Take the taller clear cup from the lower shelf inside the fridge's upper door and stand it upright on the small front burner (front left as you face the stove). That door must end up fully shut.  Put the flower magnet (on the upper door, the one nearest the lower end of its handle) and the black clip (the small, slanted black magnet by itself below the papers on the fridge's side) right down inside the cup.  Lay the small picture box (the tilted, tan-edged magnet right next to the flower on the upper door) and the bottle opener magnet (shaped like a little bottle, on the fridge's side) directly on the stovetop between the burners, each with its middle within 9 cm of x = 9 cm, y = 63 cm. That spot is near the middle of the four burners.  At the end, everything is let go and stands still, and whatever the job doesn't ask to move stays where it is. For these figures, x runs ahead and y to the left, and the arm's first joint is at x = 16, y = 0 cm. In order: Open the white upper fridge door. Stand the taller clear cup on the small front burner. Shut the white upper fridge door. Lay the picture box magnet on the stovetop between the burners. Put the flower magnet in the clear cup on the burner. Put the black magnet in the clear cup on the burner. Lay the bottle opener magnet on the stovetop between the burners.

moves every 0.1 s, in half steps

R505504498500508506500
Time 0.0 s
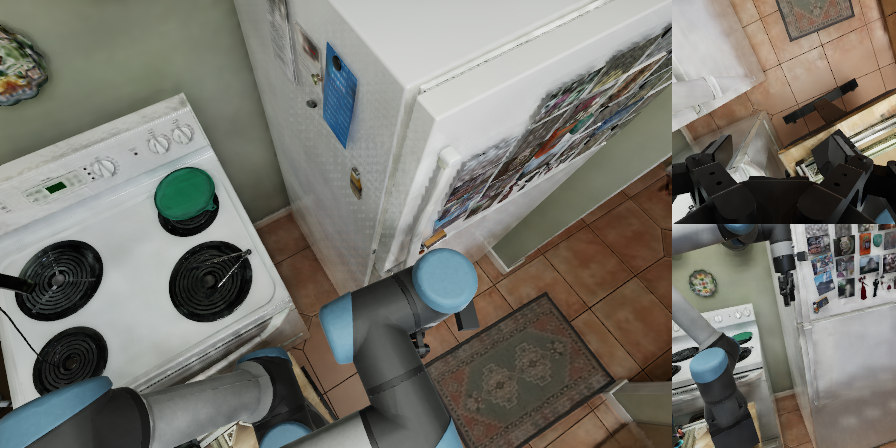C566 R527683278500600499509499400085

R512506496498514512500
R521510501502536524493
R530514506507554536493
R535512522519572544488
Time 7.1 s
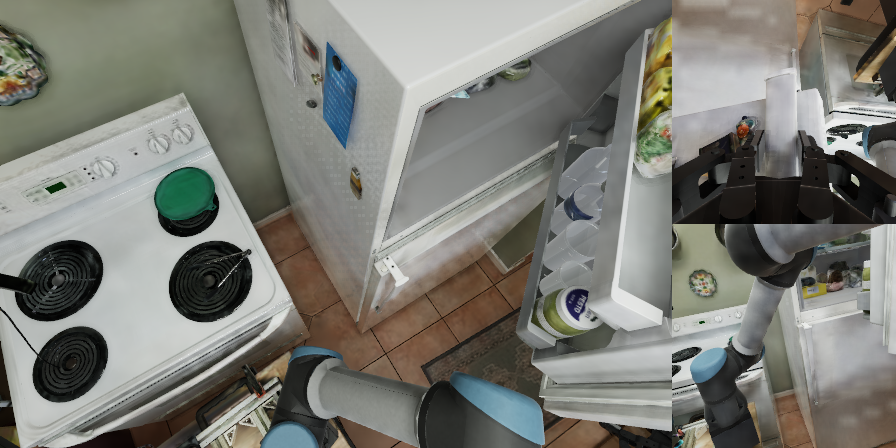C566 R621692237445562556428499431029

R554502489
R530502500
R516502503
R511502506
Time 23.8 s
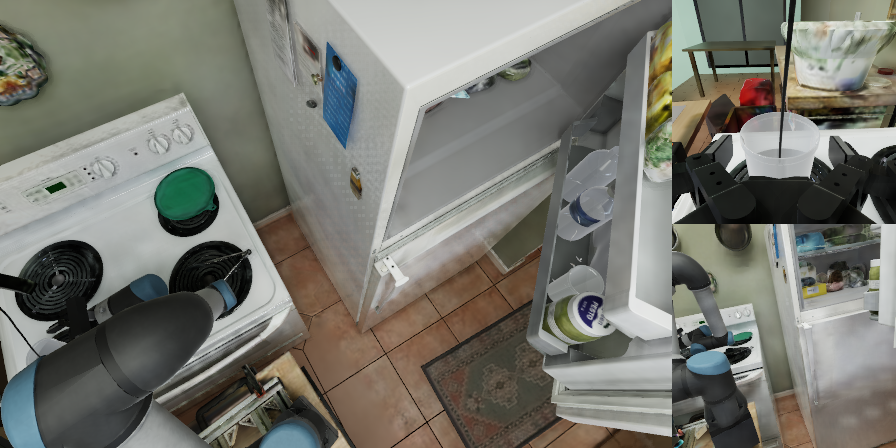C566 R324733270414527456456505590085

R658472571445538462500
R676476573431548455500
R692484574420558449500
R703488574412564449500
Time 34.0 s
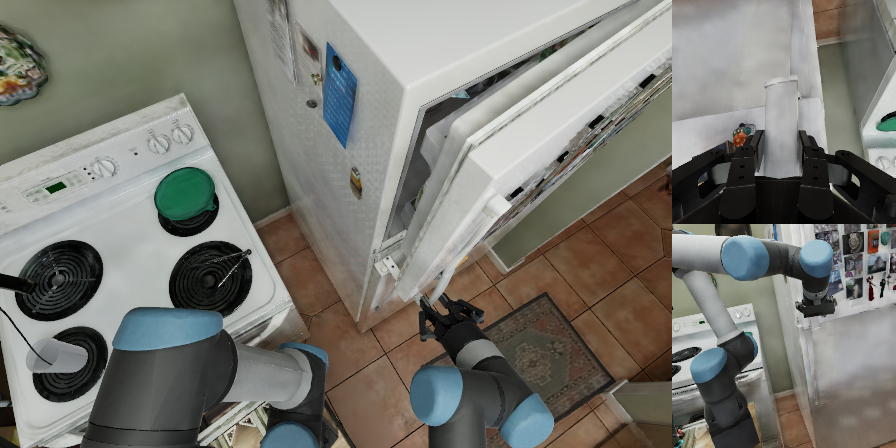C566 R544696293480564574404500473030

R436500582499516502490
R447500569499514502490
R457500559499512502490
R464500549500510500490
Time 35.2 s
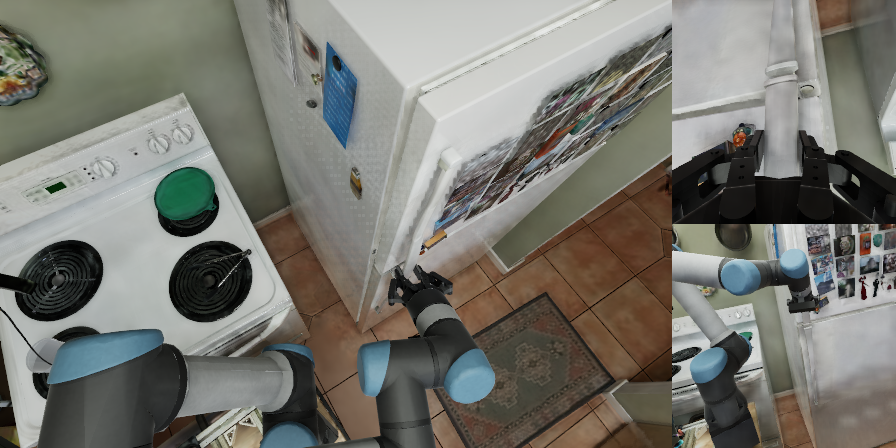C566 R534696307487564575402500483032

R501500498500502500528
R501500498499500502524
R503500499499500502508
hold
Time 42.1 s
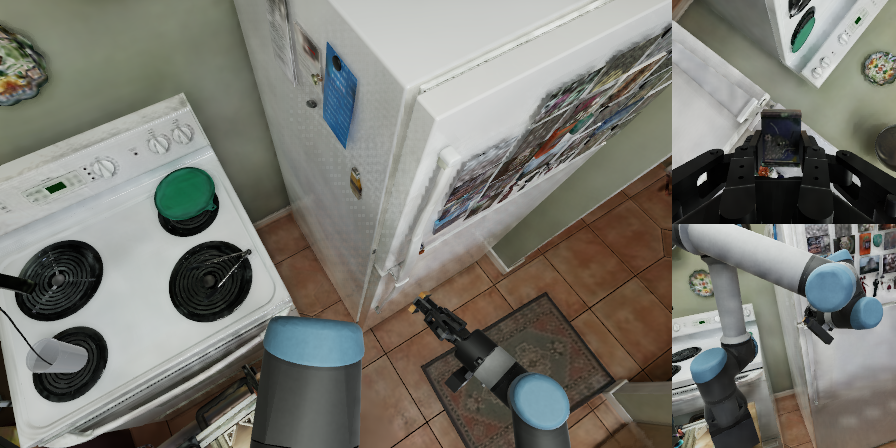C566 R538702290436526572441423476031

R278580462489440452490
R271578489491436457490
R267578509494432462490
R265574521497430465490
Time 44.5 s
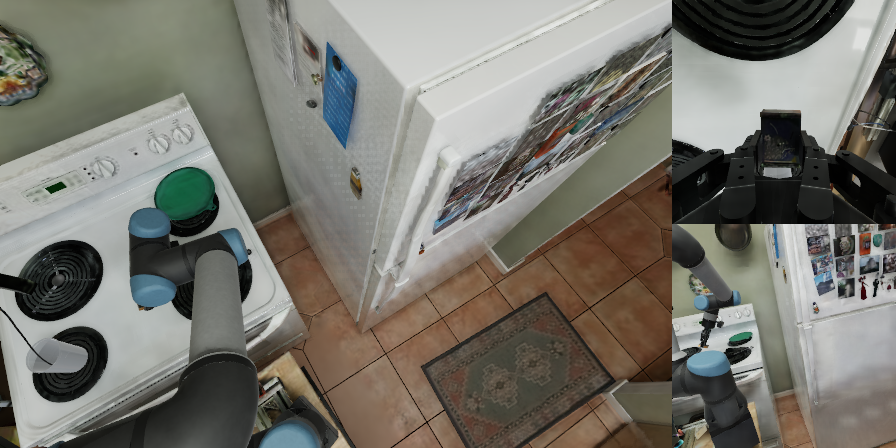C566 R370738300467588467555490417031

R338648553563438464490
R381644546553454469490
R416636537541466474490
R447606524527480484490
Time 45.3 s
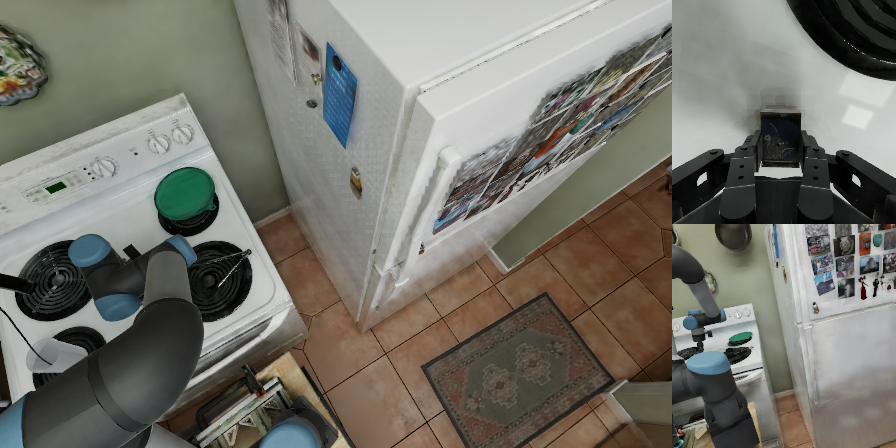C566 R351762307489598486574499433031

R498508499
R498504499
hold
hold
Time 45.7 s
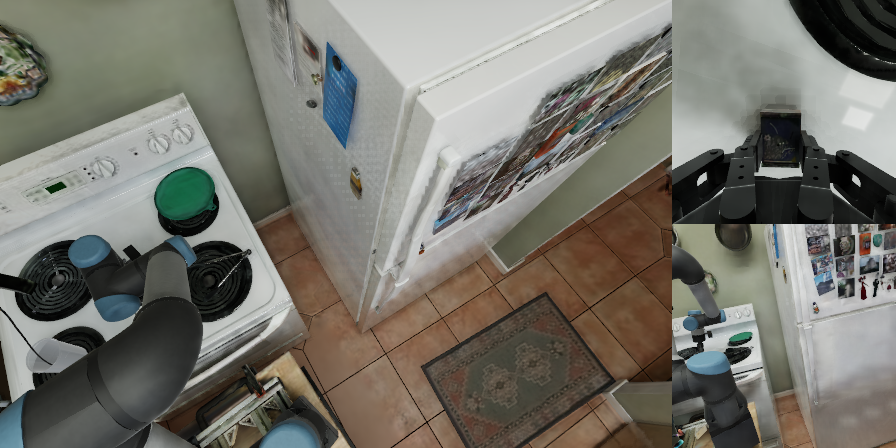C566 R351763307489598487574499433031

hold
hold
hold
hold
R501500498500502500520
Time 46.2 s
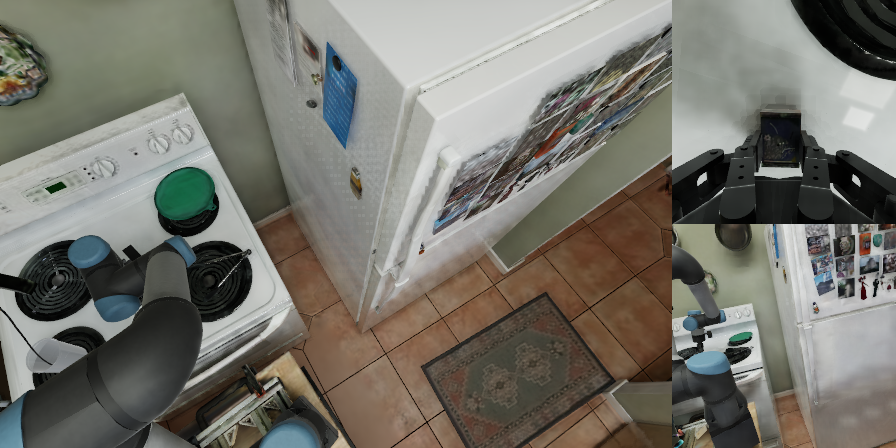C566 R351763307489599487574500433031

R501500498500500500520
R501500498500500500520
R501500498500500500520
R504488499499500502516
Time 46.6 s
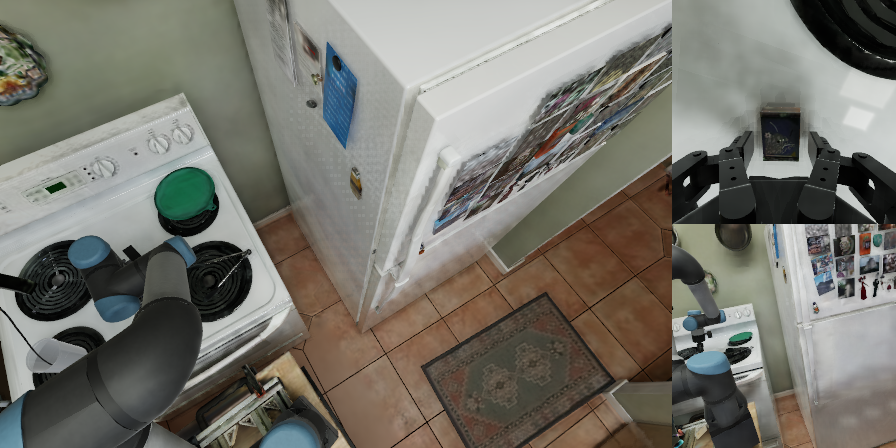C566 R351763307489598487574500433050

R506476502
R522442499492506506500
R537412498487510508500
R572386489476520515500
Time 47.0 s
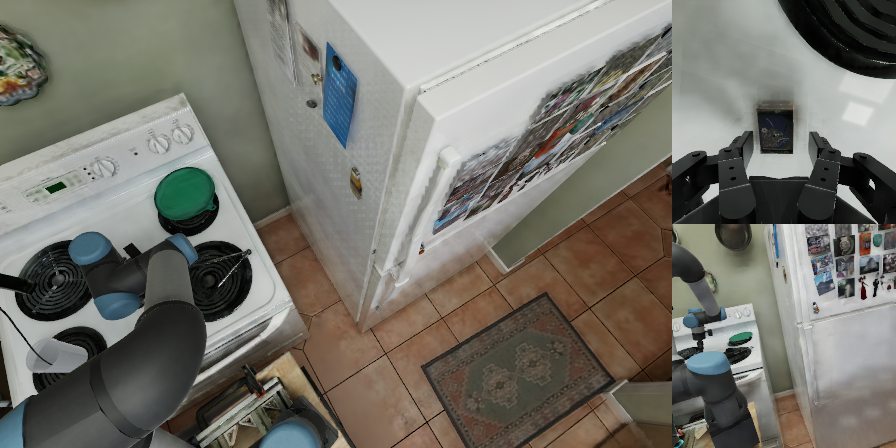C566 R353758306487598484572499431050

R600368479468528521500
R639372471460536524500
R666378466455544527500
R691398466454550529500
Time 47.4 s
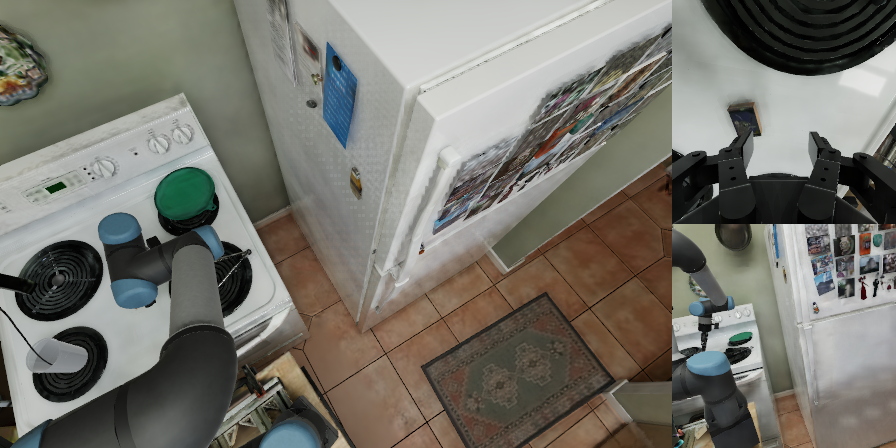C566 R368743304475593472563493422050

R706414467454554529500
R715434470461558529500
R721446472464560526500
R725458473470562526495
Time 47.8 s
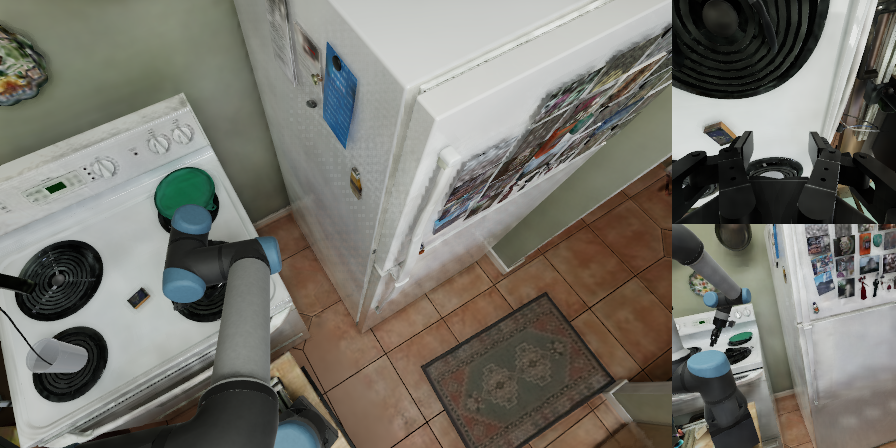C566 R395735300458583464544484412050

R727466472475566525495
R729472473481570525495
R730474471483572524490
R728476470490576522500
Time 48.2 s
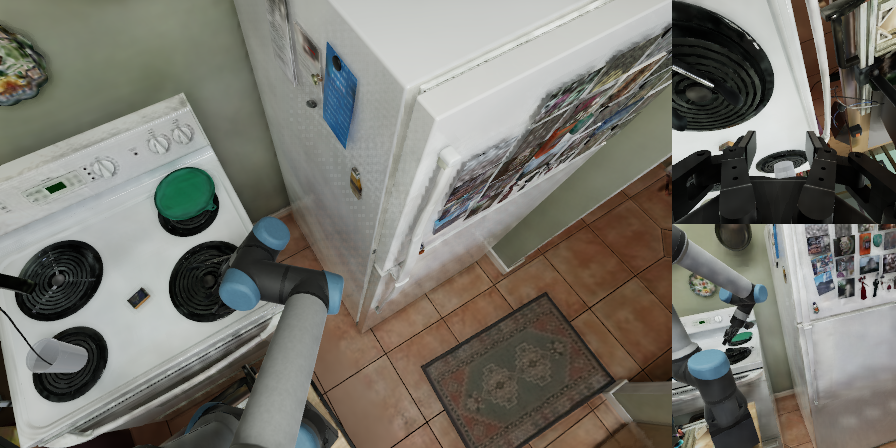C566 R423731297441575471519478404045

R728474470493578521500
R727470472498580518500
R727468472503580516500
R727460472506578513500
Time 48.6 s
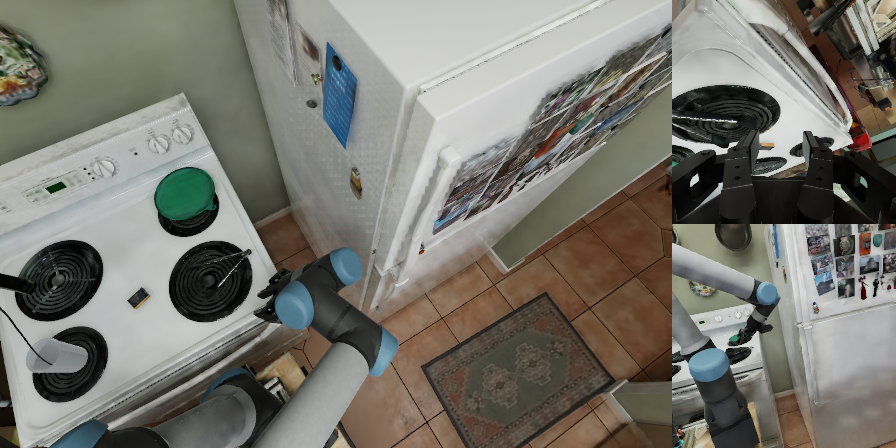C566 R451728295428569491489477403040

R727454472509578510500
R727446468512574508500
R725440465513572505500
R724430462516568503500
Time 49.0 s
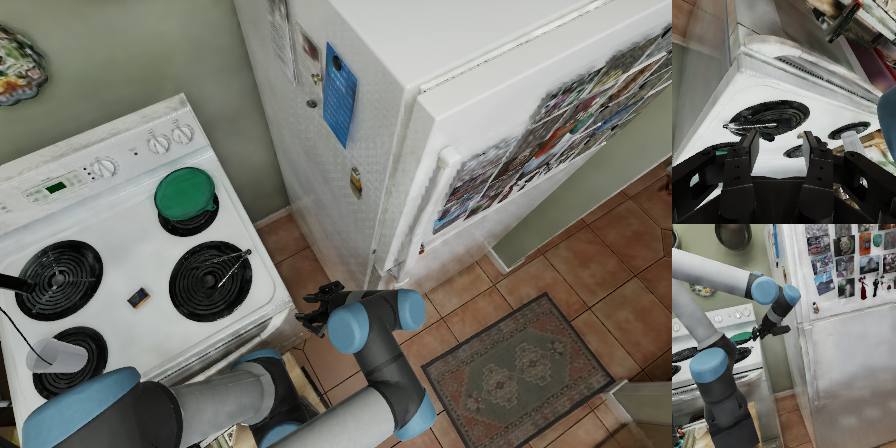C566 R478722291427566517460479411040

R725422461516566501500
R723412466521562501500
R723406473523558501500
R721402491527554503500
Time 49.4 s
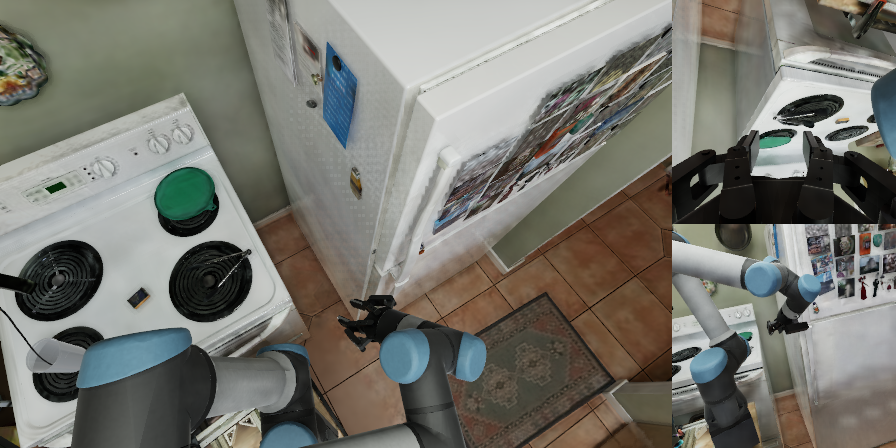C566 R504712288434563541438485423040

R719398507530548504500
R713398539536544506500
R708400565541538510500
R686408598544534513500
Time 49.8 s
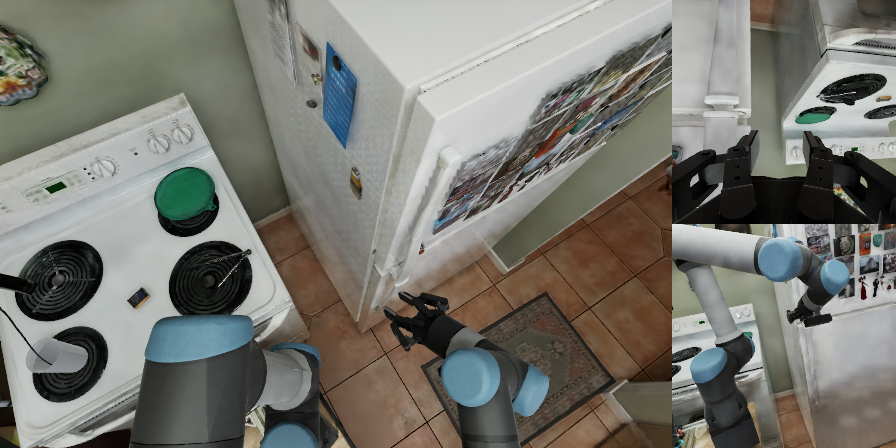C566 R529700292442554561425493434040

R669416623547528516500
R631434619539522515500
R600450608533518514500
R565468577522512510500
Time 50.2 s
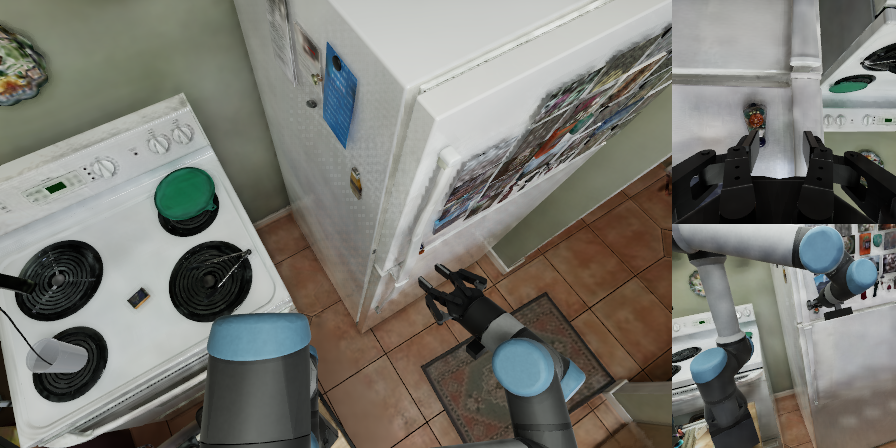C566 R546692305446539574419498442040

R538480549513506505500
R523488527508504503500
R512492515
R506494506
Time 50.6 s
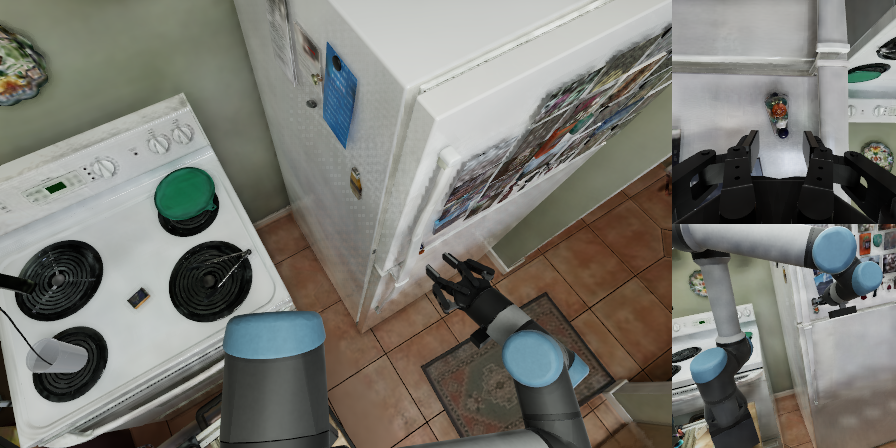C566 R549691310446534577418499443040

R505496504
R504496501
hold
hold
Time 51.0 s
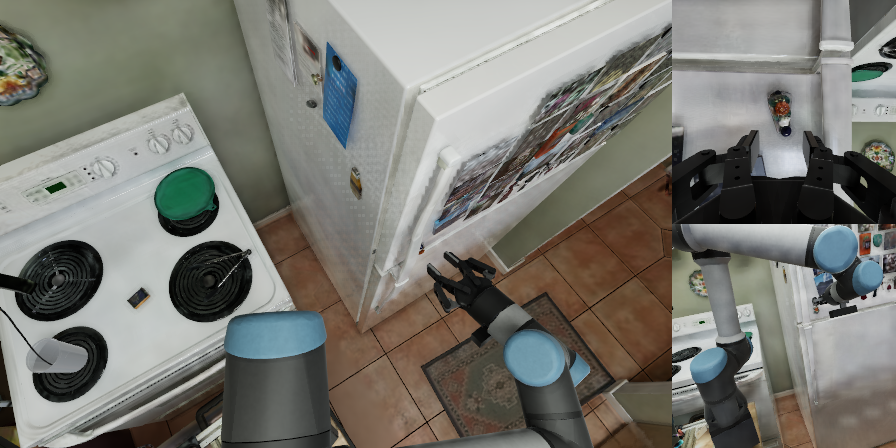C566 R550690310447534578417500444040

hold
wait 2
R492506510500500500495
R485510520500500500495
R473518537500500500494
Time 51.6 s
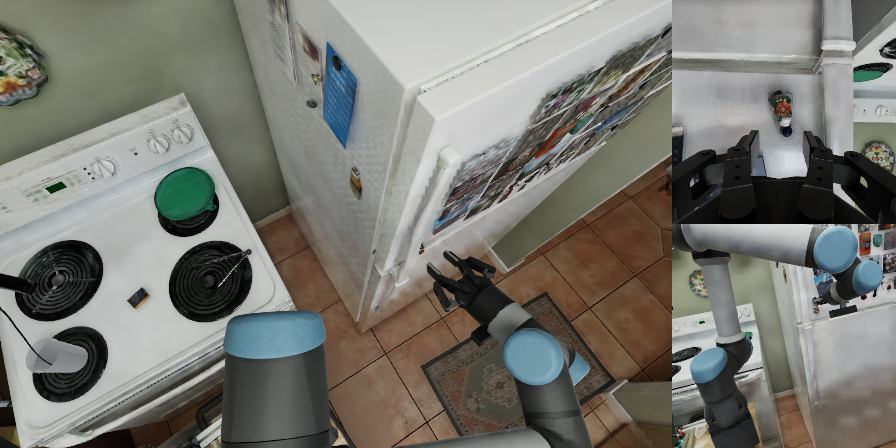C566 R549691311447534578418500443038

R461524552
R462524550
R463520547
R474514533
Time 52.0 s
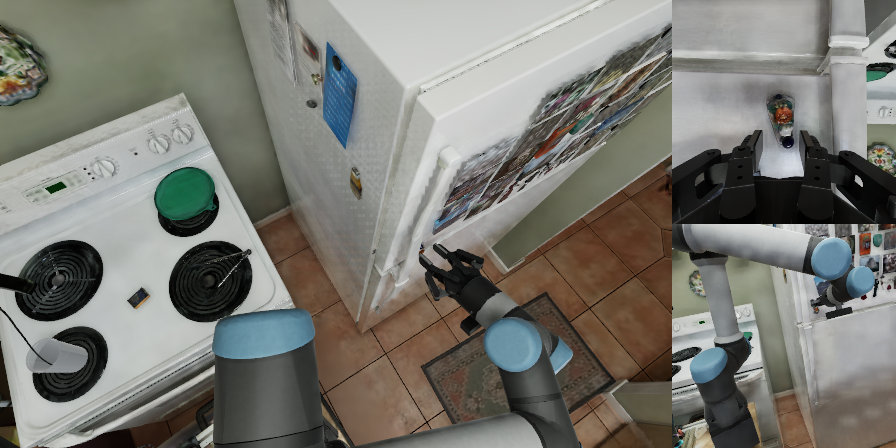C566 R546693317447534578418500443034

R482508521
R488504511
R492502506
R493502502
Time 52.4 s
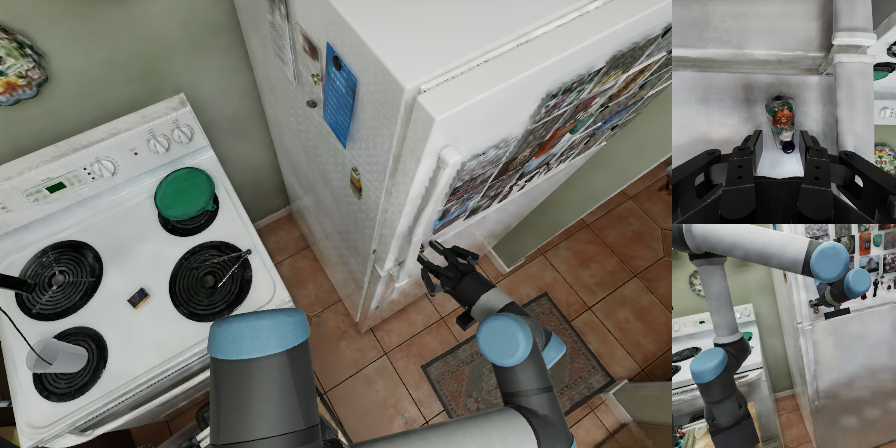C566 R544694319447534578418500443034

R496502501
hold
hold
hold
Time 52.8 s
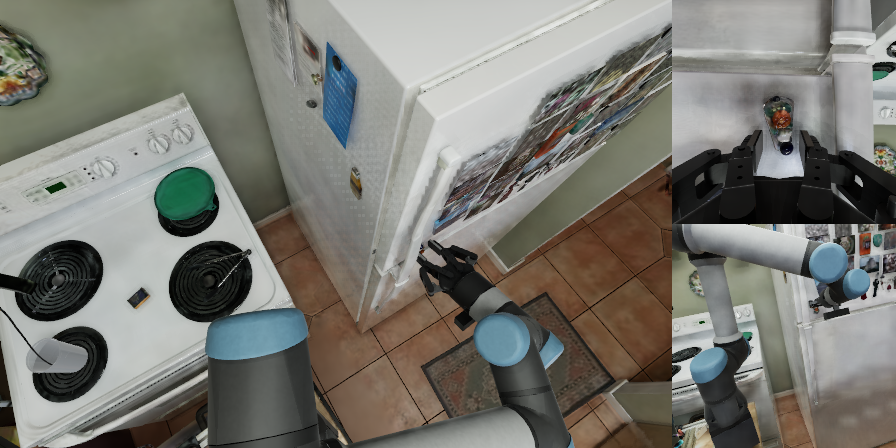C566 R544694319447534578417500444034

hold
R501498498500500500466
R501498498500500500466
R501498498500500500466
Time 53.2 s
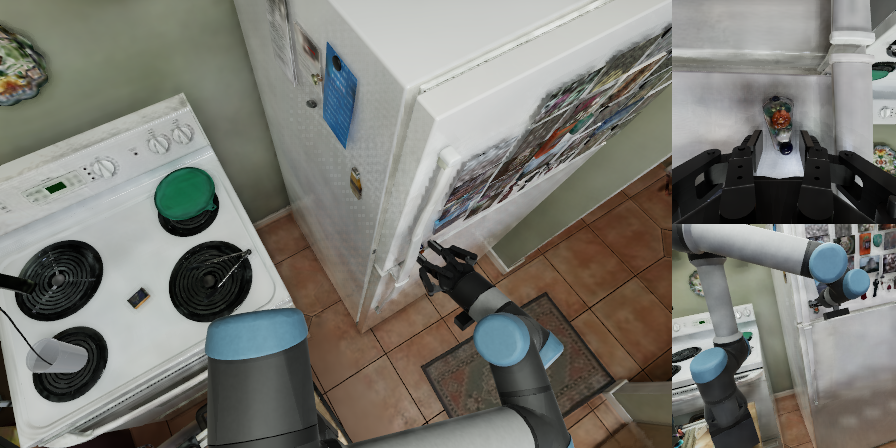C566 R543694319447534578417500444027

R503500499
R508500490500500500480
R513500481500500500481
R528502450497500497481
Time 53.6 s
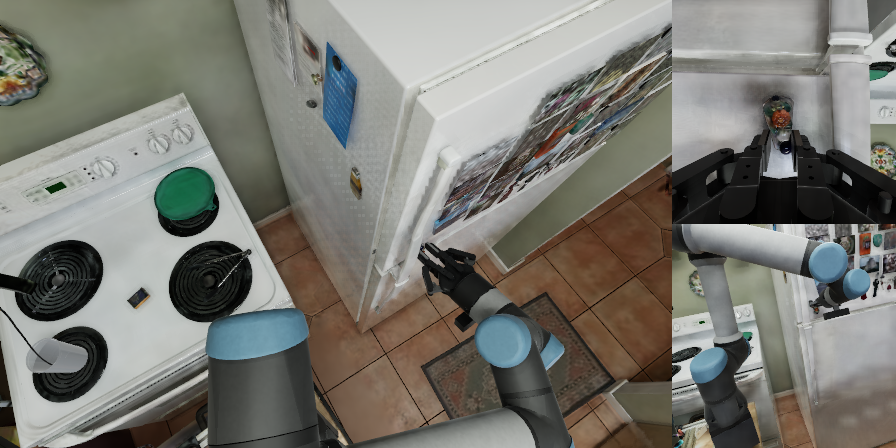C566 R544694318447534578417500444019

R542506421494500494481
R531514384484496490490
R518522354477494488490
R464532350470486490490
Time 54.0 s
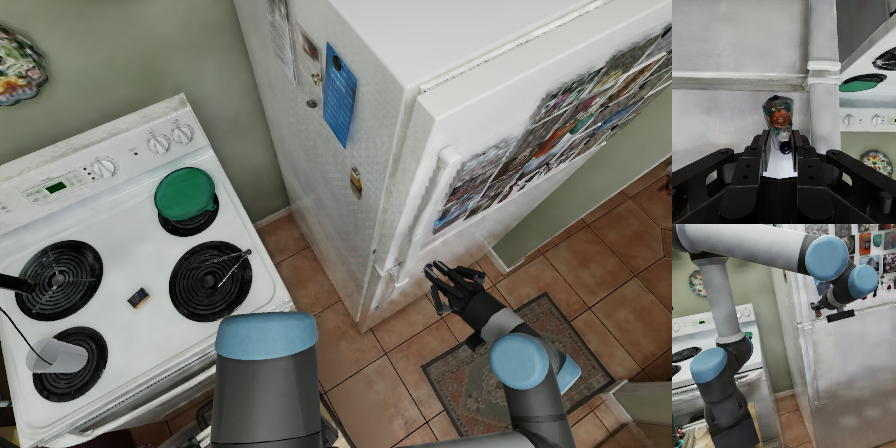C566 R547696306447540575418499443019

R416540355463478491490
R359546386463470498490
R321550418463462502490
R295552451468458506490
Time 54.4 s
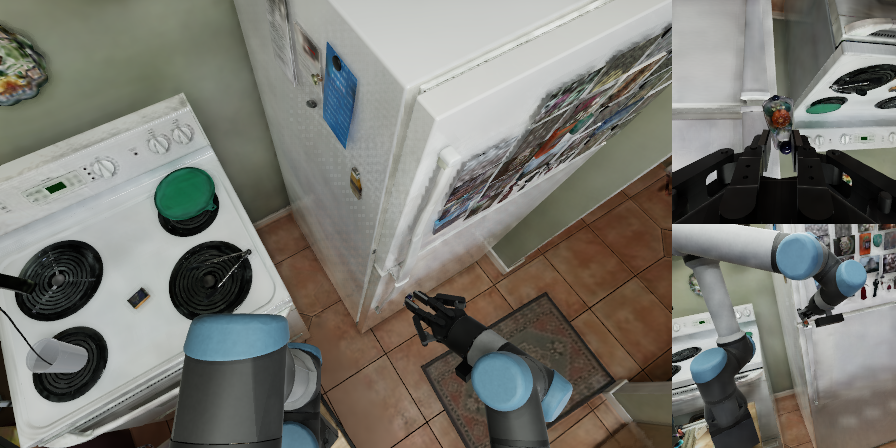C566 R533701291440551562425492434019

R278554475473454510490
R271554496476454513490
R267554509480452514490
R264552517482452515490
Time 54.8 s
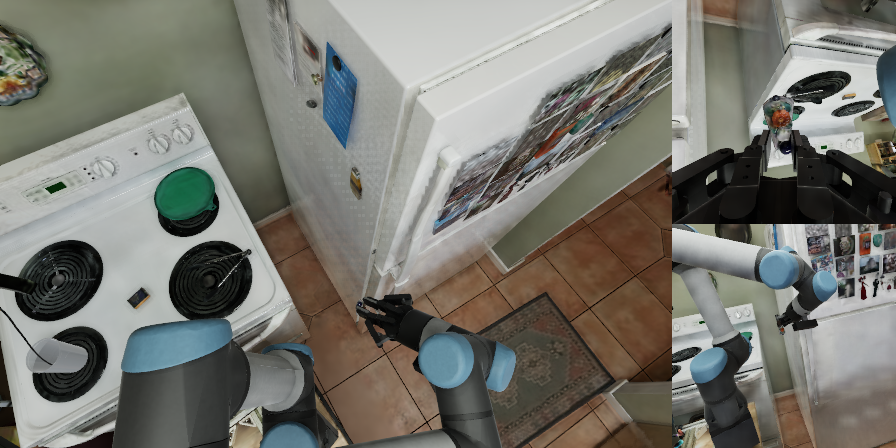C566 R506707290427553543440481423019

R263552518486450516490
R263550518487450514490
R264550517487450514490
R263548512487450513490
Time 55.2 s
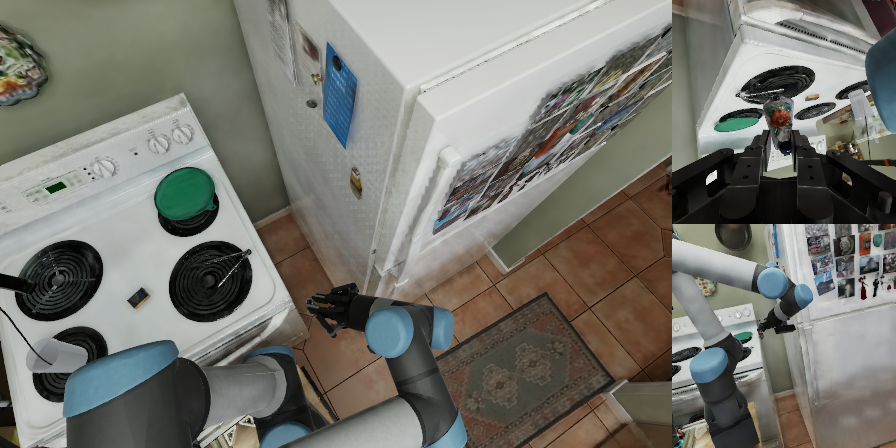C566 R478713293417550524458473413019

R263546508488448511490
R261542501491448508490
R260540496492448506490
R260536490495448502490
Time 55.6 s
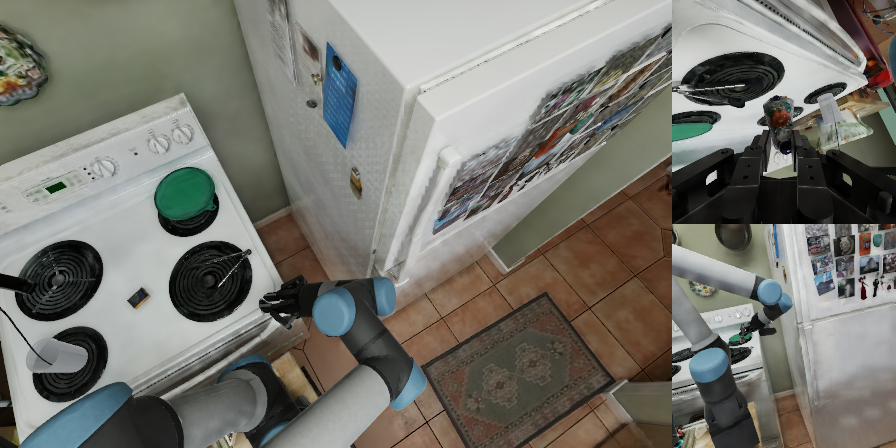C566 R449718294412548503479468407019

R260532486496448501490
R259526481499448497490
R260522477503448497490
R259514470508450496490
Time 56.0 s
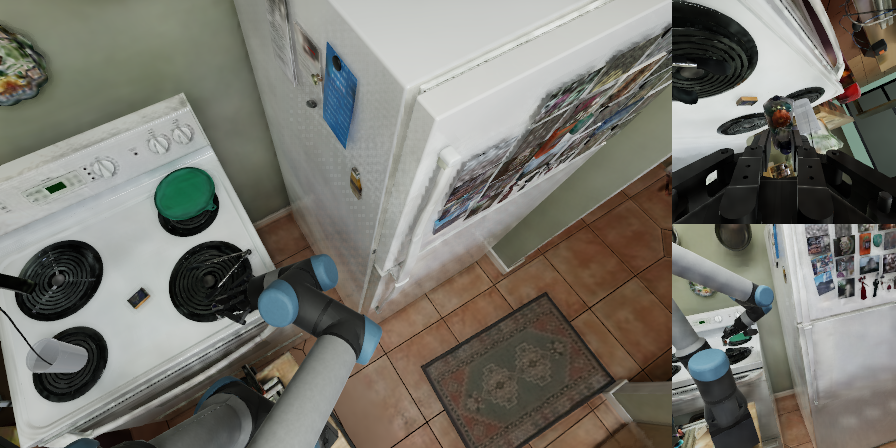C566 R421721292414549484499468405019

R261508465510450497490
R260500460513452498490
R261494456515454501490
R261490450518456502490
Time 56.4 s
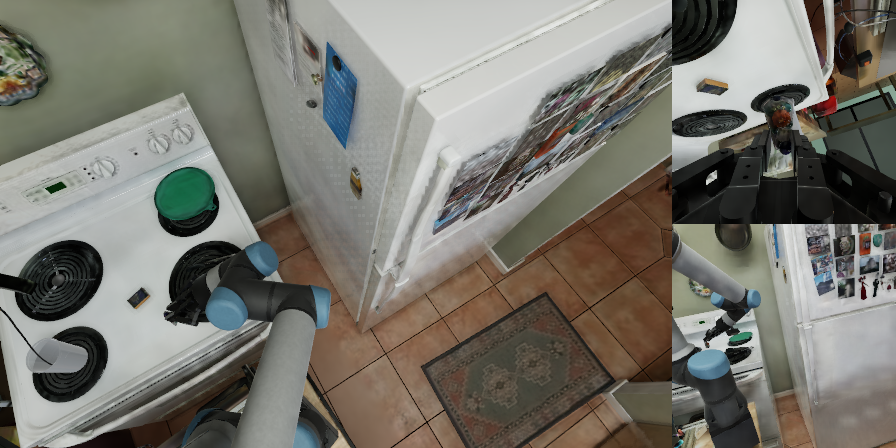C566 R392722288420551470518473405019

R263486446520458503490
R262482442521460505490
R263480438523462508490
R265478434524466510490
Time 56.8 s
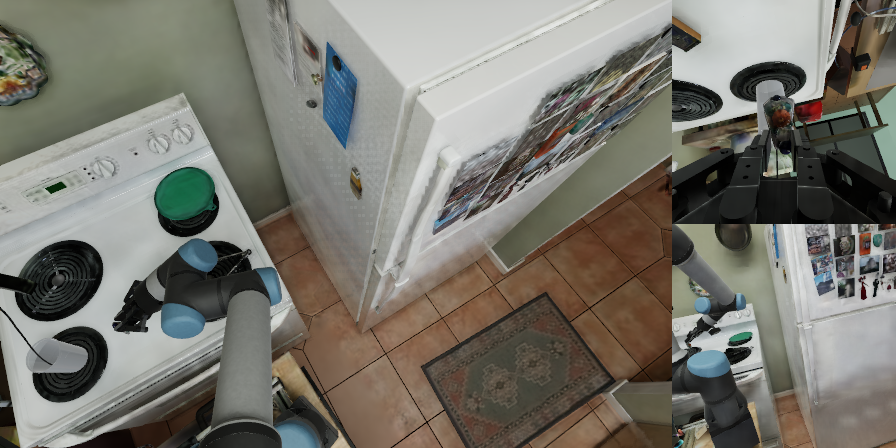C566 R364720282425553461534482408019

R264478430526468511490
R272482426525472513490
R277484424523476514490
R314488432518480515490
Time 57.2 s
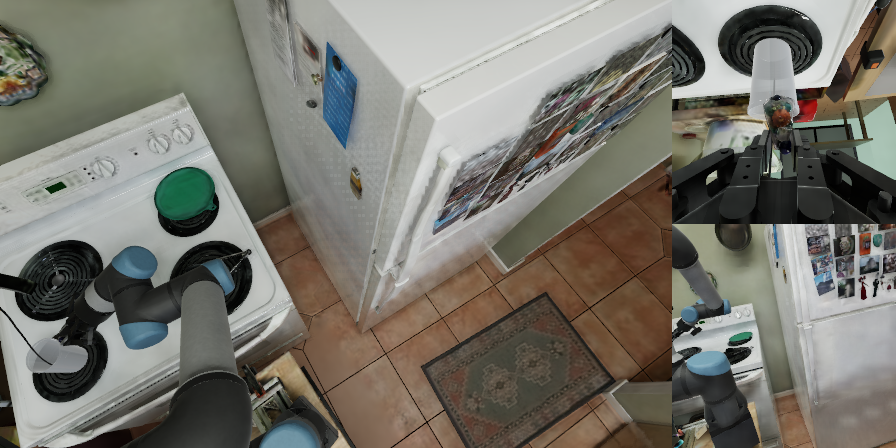C566 R337718274427554458546493411019

R349492442514486513490
R398496459509490510490
R437498474504494506490
R465500486
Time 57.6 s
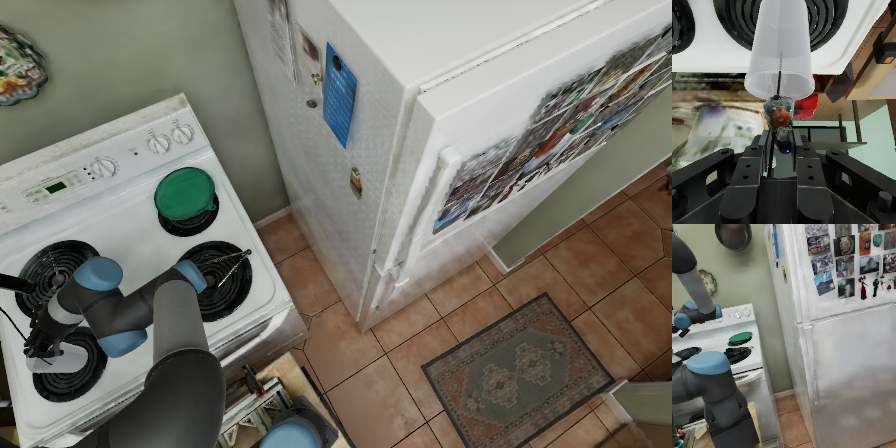C566 R323717268427553457550499414018

R481500494
R491502497
R494502498
hold
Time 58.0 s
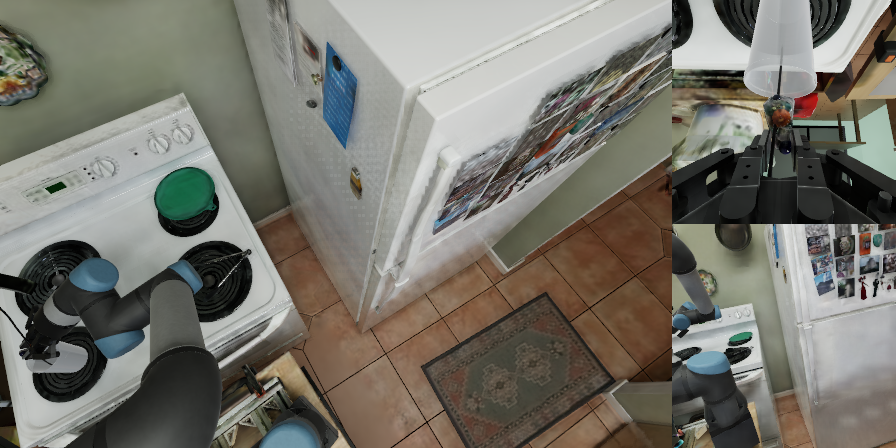C566 R321717268427553457551500414018

hold
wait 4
R494510498
R489522494
R479544488
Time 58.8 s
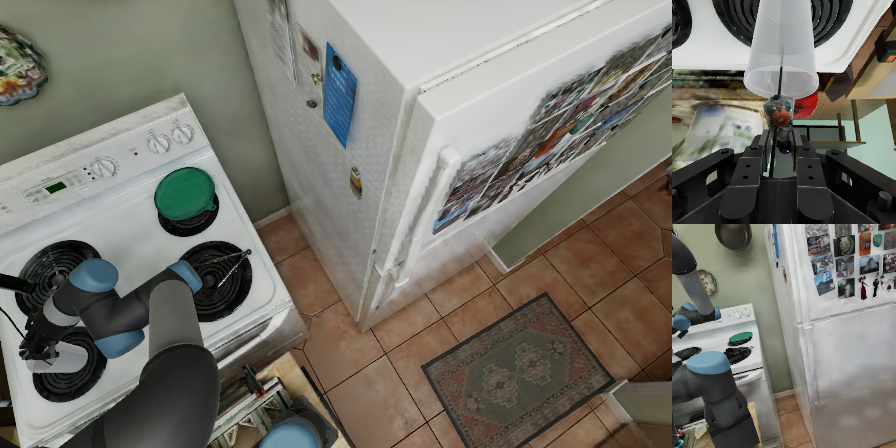C566 R320718267427553457551500414018

R470562483
R470574483
R472582484
R479576487
